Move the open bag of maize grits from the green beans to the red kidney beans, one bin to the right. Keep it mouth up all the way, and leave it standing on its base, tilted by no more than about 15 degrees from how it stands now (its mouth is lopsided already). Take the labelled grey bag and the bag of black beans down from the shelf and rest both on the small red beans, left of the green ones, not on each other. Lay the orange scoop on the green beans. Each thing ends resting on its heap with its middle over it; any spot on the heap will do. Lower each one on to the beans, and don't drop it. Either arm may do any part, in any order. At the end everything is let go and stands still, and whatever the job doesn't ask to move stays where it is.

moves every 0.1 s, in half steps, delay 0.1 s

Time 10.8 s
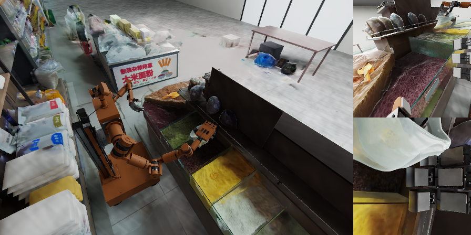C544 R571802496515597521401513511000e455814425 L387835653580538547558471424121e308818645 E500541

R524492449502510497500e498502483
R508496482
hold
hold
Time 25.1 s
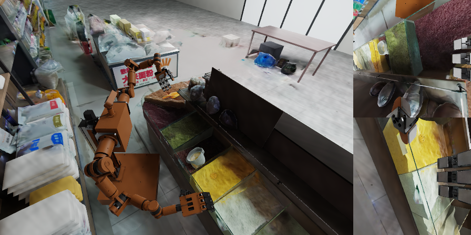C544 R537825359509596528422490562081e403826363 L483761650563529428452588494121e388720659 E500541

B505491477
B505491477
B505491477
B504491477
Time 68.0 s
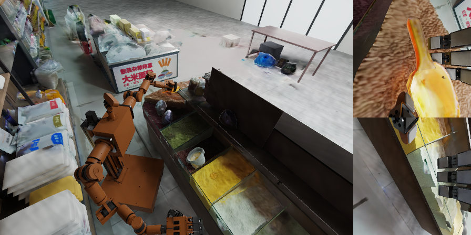C544 R519824324514596526433490574081e387825350 L484841728512595472424527558059e419755649 E551538

hold
hold
L517478502498504499500e499486502
L561420500500518494500e496452502
L605340498503534490500e485410503
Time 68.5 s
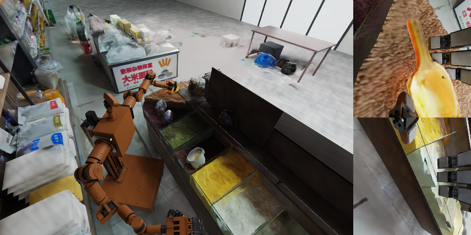C544 R519824324514596526433490574081e387825350 L486837728512595470425528560059e418752649 E551538

L621270494509546487500e466380497
L605224485515552486500e441364489
L567208474520552489500e418366479
L524220468528548489500e400384472
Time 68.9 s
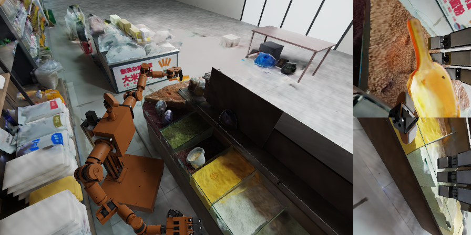C544 R518824323514596526433490574081e387825350 L510788724509596475453527584059e410728648 E551538

L489252467529538491500e397406467
L472312471524528494500e411436469
L474390481514516496500e443466481
L488458492504504498500e478488492
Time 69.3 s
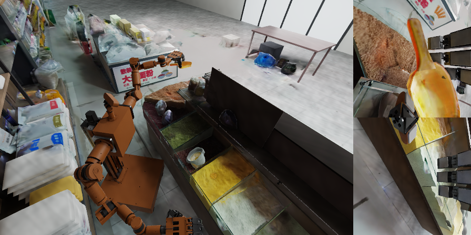C544 R518824323514596526433490574081e387825350 L508742718509599491478511597059e392710642 E551538

L497492500
hold
hold
hold
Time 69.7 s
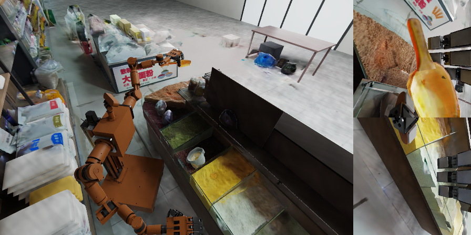C544 R519824324514596526433490574081e388825350 L506739718509599492478510597059e389709641 E551538

L508504494500504500500e499504502
L526516475502514501500e499512507
L550534448505526504500e502522513
L570546418506538505500e505530515
L585558386506550505500e510538519
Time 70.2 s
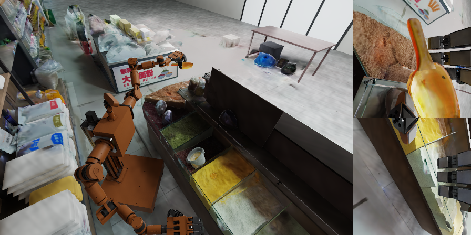C544 R519824324514596526433490574081e388825350 L514744710506600492492508599059e390713643 E551538

L594568351508560507500e513544522
L590572319509566508500e519550521
L578574287509574508500e521552521
L557574262509580505500e527554518
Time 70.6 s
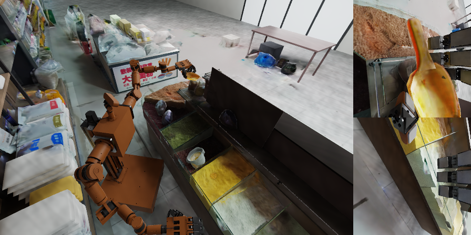C544 R519824324514596526433490574081e388825350 L533759676498600497537503593059e393722648 E551538

L531568252512580505500e529552515
L502564252516580506500e535548512
L476558258510580506500e536546507
L454556281515576505500e537544506
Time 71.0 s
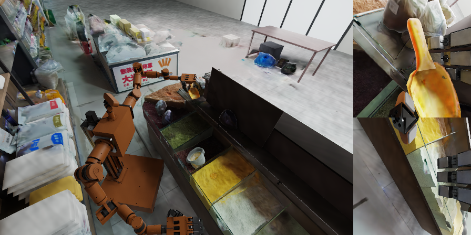C544 R519824324514596526433490574081e387825350 L537774622495600508583500555059e399733651 E551538

L440548315517568502500e534536503
L434540343514558502500e531530500
L439532380514548502500e527524499
L452522420513536500500e523516498
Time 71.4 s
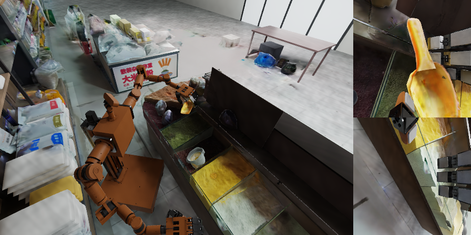C544 R518824323514596526433490574081e387825350 L524785583499598521600499509059e407740651 E551538

L471514457508520499500e511508499
L492504485503506500500e503502500
L500500497
hold
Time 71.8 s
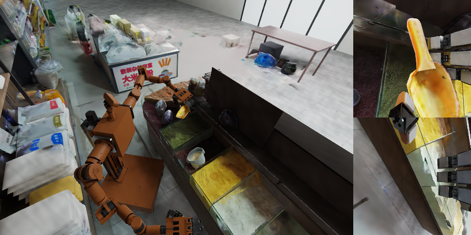C544 R518824323514596526434490574081e387825350 L519787575502597525600499496059e409742651 E551538

hold
hold
L499528492500506503500e514510499
L497600466502518510500e549536492
L485674435505530515500e582564481
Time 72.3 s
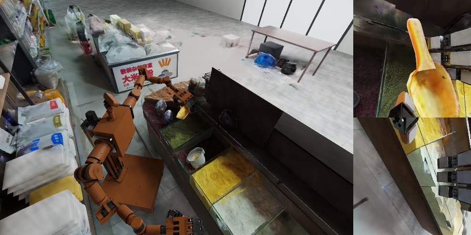C544 R518824324514596526433490574081e387825350 L520792574502597526600500493059e412745650 E551538

L463706408506538518500e594578470
L448690407504536517500e583578465
L453628435502526513500e552554473
L478548470500512506500e522522487
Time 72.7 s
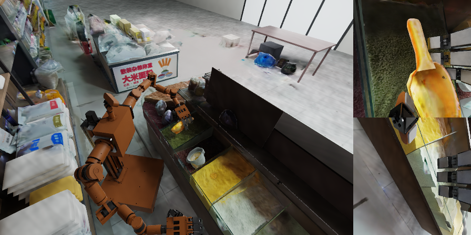C544 R518824324514596526433490574081e387825350 L511831557498595530594512468059e428759645 E551538

L498506493
hold
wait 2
L500512500
L499524502
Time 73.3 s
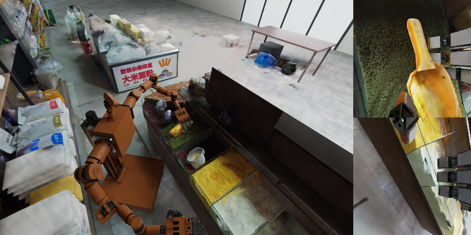C544 R518824323514596526434490574081e387825350 L510835555498595530593513465059e431762643 E551538

L497528500
L498528499
L498516499
L498516499
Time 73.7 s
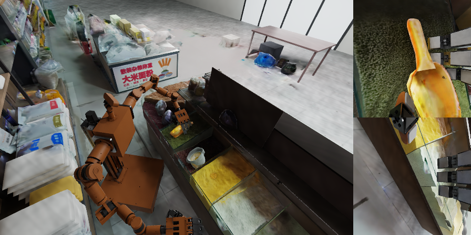C544 R518824323514596526434490574081e387825350 L511840556498595531593513466059e432764643 E551538

L501524498
L498518499
L495504509500500500530
L492500519500500500530
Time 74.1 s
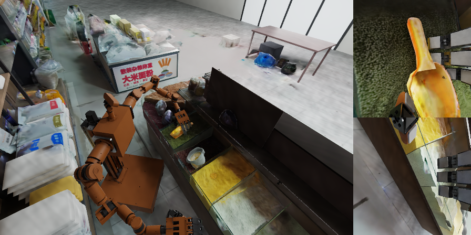C544 R518824323514596526434490574081e387825350 L511844556499595531593512466069e432765642 E551538

L491500523500500500532
L489500525500498500524
L494486513499500502506
L497476503
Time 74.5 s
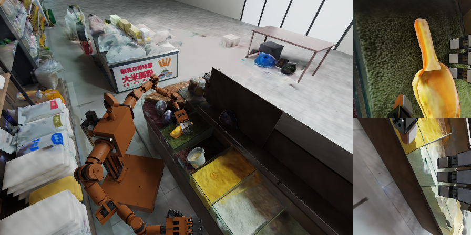C544 R518824323514596526433490574081e387825350 L509843561498595531593513467111e430763644 E551538

L500472500
L500472500
L502472501
L502472501
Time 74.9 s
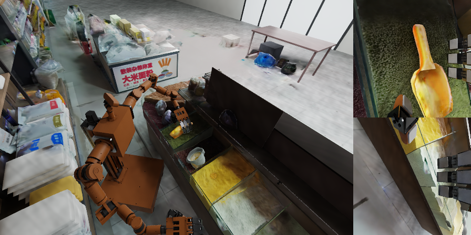C544 R518824323514596526433490574081e387825350 L508838560497595530593513466111e428761645 E551538

L500474500
L500474500
L501474498
L503472500
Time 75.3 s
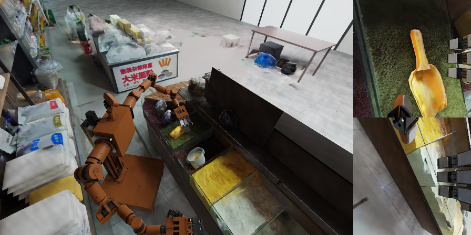C544 R518824323514596526433490574081e387825350 L508832560497595530593513466111e427759645 E551538

L502472501
L502472501
L500472500
L500472500
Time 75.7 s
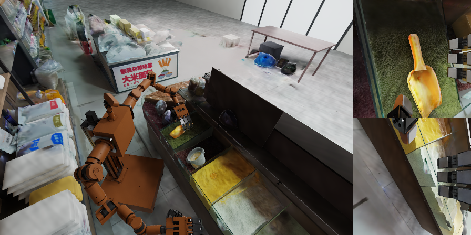C544 R518824323514596526433490574081e387825350 L508826560497595530593513466111e426757646 E551538

L502478501
L502488501
hold
hold
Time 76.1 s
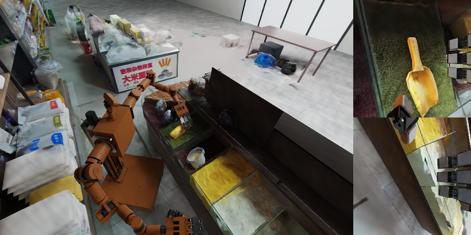C544 R518824323514596526433490574081e387825350 L508823561498595530593513466111e425755647 E551538

hold
hold
hold
hold
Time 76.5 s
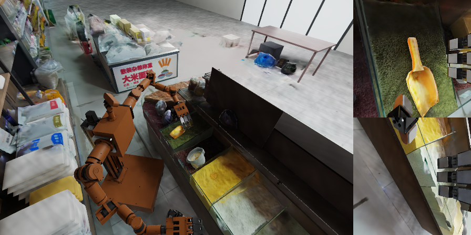C544 R518824323514596526433490574081e387825350 L508823561498595530593513466111e425755647 E551538

hold
hold
hold
hold
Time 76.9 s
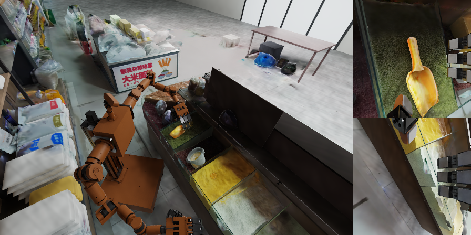C544 R518824323514596526433490574081e387825350 L508823560498595530593513466111e425755647 E551538

hold
hold
hold
hold
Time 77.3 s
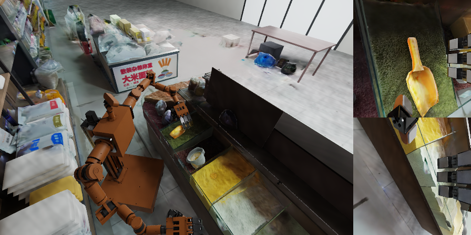C544 R518824323514596526433490574081e387825350 L508823560498595530593513466111e425755647 E551538

done
